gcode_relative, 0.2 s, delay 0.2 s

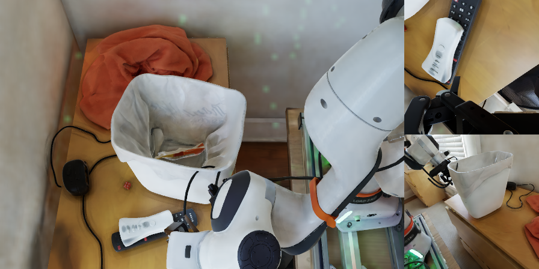R 391 211 119, 38 -19 -91, -63 67 -40, 89. Camera 332 433 1022, 4 -51 -86, -100 -7 0

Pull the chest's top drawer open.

G91 G1 X-17.7 Y6.5 Z-8.2 A-3.8 B-1.8 C2.6 S88.6
